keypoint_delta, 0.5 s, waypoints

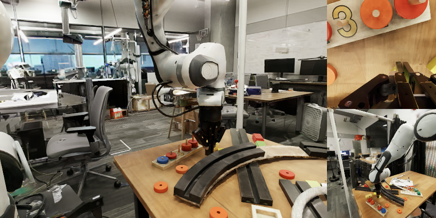R 146 282 619, -1 100 0, 86 1 50, 2. Camera 305, -1 21 98, 100 2 0

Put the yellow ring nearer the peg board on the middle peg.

R505489493455499474545501527
